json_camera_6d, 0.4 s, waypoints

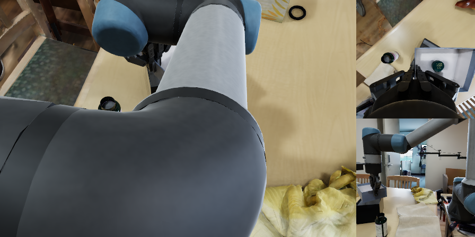R -51 -116 800, 2 49 87, 78 -55 29, 4. Camera 796, 1 -51 -86
{"arm": {"position": [-0.051, -0.116, 0.800], "rotation": [-0.619, -0.679, 0.394, 0.785, -0.549, 0.288], "gripper": 0.004}}

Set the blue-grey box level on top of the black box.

{"arm": {"position": [-0.057, -0.110, 0.818], "rotation": [-0.619, -0.679, 0.395, 0.785, -0.548, 0.288], "gripper": 0.004}}
